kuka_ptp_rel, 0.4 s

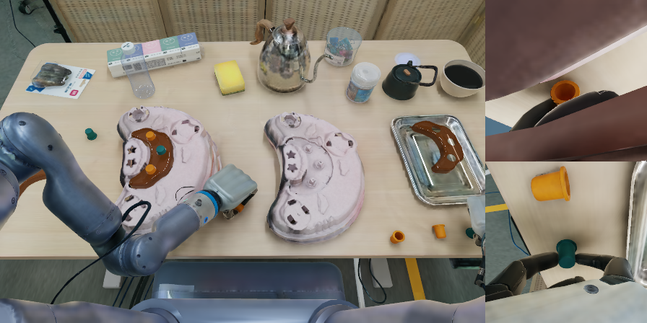R joints 32 -92 -32 -85 -23 93 -30, 242 -494 20, -5 -25 -97, 98 -17 0, 17, tips 3 100 108, -10 117 139, -19 80 94, -33 81 77, -49 81 65. L joints -62 -110 5 -93 36 68 53, 297 21 9, -23 -26 -94, 76 -64 -1, 16, tips 12 97 108, 35 114 136, 34 77 90, 45 78 69, 61 79 61. Camera 4 4 700, 52 1 -86, 1 -100 -1

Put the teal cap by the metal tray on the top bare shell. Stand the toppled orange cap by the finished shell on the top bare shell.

R: PTP_REL {A1 7.28, A2 2.95, A3 5.18, A4 -17.47, A5 4.53, A6 9.38, A7 -6.99}
R: GRIP(0.0)
L: PTP_REL {A1 -5.16, A2 13.54, A3 5.02, A4 -1.33, A5 20.05, A6 -14.37, A7 -12.11}
L: GRIP(0.0)
